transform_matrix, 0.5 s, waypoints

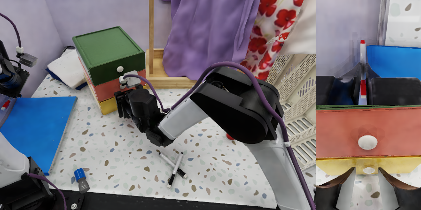R 357 158 59, 82 55 -16, 55 -83 -3, 43. L 345 572 60, 50 45 -74, 4 -87 -50, 8. Camera -111 8 568, 66 4 -75, 8 -100 2
right matrix: 0.146 0.552 0.821 0.357 0.065 -0.834 0.548 0.158 0.987 -0.027 -0.158 0.059; gripper: 0.043
left matrix: 0.866 0.042 0.498 0.345 -0.217 -0.866 0.450 0.572 0.450 -0.498 -0.741 0.060; gripper: 0.008

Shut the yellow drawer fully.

right matrix: 0.146 0.556 0.818 0.363 0.092 -0.831 0.548 0.158 0.985 -0.005 -0.172 0.056; gripper: 0.044
left matrix: 0.864 0.041 0.502 0.345 -0.219 -0.867 0.447 0.572 0.453 -0.496 -0.741 0.061; gripper: 0.000
